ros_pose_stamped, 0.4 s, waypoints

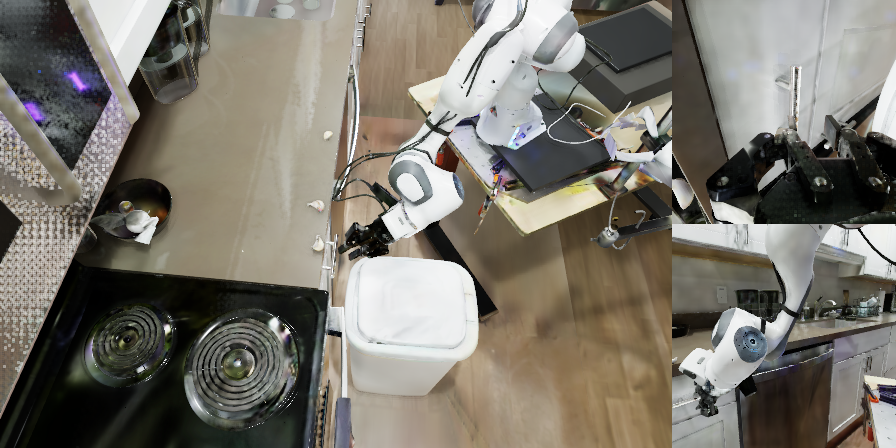R 646 211 -113, 72 -21 -66, -58 35 -74, 36. Camera 946 778 1001, -23 -50 -84, -90 43 0
pose: {position: {x: 0.6460, y: 0.2114, z: -0.1133}, orientation: {x: -0.482, y: 0.774, z: -0.304, w: 0.275}}
gripper: {position: 0.0363}

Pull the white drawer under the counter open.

pose: {position: {x: 0.6478, y: 0.2089, z: -0.0976}, orientation: {x: -0.482, y: 0.762, z: -0.321, w: 0.289}}
